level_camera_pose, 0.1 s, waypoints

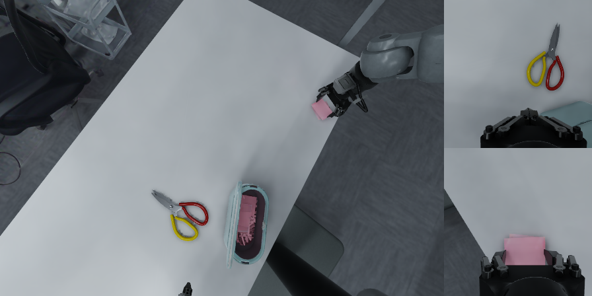R 384 746 311, 1 100 0, -50 1 87, 67. L -66 584 -205, 3 96 27, 34 -27 90, 0. Camera 762, 2 98 21, 100 -2 0
R596686328501600500450501587067 L484646199503596527534473590000

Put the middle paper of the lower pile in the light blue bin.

R594679328500600500451500587060 L484646199503596527534474590000
